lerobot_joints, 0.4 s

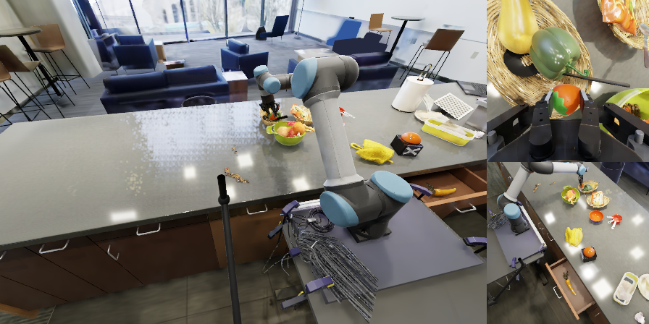R joints -177 -42 65 -111 -109 49, 764 100 99, -2 -33 -95, -71 -66 24, 35. Camera -269 543 721, 71 -17 -68, -24 -97 0
{"j1.pos": -176.5, "j2.pos": -41.7, "j3.pos": 64.7, "j4.pos": -111.0, "j5.pos": -109.1, "j6.pos": 49.1, "grip.pos": 41}

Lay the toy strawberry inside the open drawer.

{"j1.pos": -181.7, "j2.pos": -57.4, "j3.pos": 78.2, "j4.pos": -110.0, "j5.pos": -106.7, "j6.pos": 49.2, "grip.pos": 0}
